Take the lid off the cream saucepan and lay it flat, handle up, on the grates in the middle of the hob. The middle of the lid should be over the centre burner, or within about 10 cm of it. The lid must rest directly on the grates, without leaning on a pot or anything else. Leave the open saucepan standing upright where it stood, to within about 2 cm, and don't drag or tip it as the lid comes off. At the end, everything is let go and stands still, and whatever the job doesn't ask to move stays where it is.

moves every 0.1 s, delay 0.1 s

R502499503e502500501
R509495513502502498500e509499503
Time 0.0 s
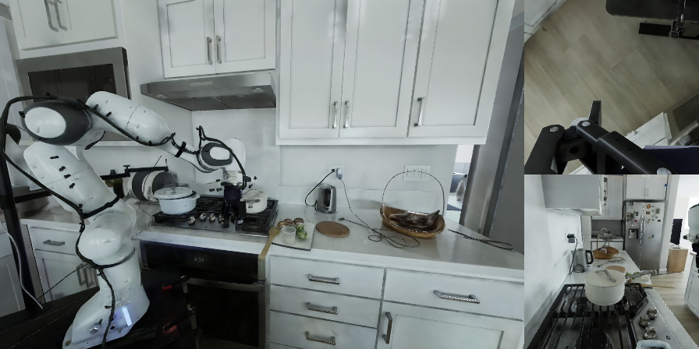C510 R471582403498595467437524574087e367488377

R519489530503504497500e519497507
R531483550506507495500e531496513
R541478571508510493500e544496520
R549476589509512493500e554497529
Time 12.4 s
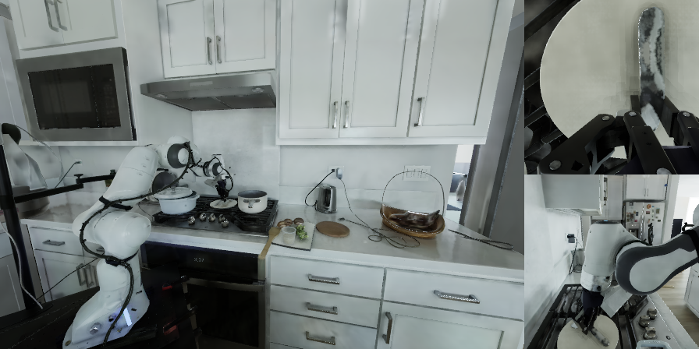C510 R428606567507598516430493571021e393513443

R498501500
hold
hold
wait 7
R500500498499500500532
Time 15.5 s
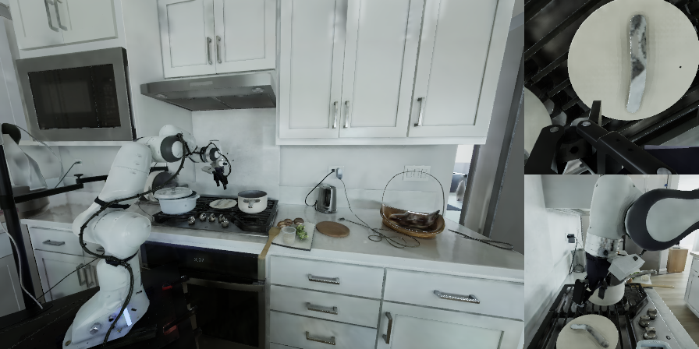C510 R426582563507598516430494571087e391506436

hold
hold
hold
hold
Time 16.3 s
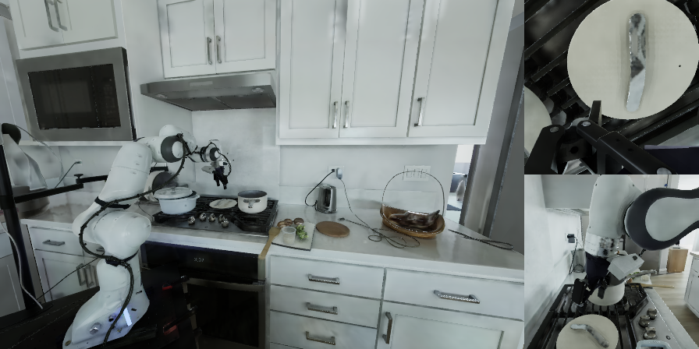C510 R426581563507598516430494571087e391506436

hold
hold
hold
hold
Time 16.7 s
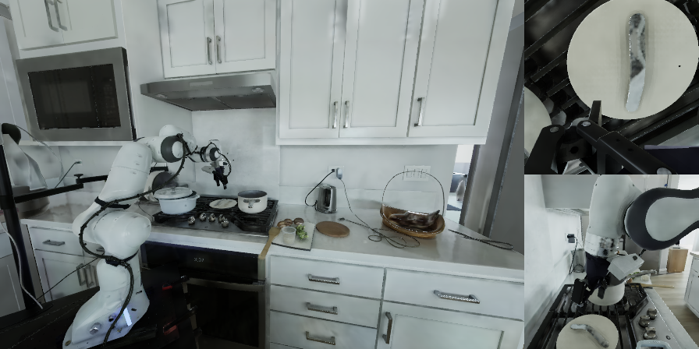C510 R426581563507598516430494571087e391506436

hold
hold
hold
hold
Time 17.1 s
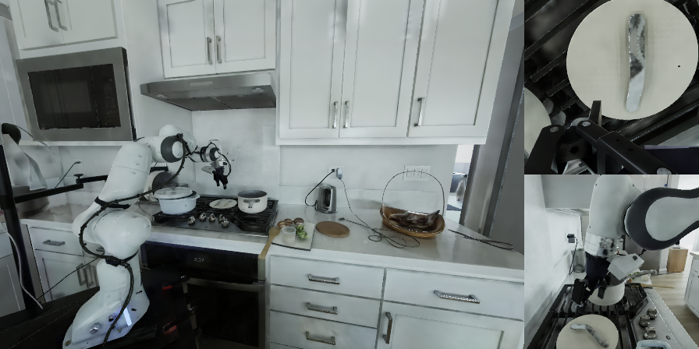C510 R426581563507598516430493571087e391506436

done
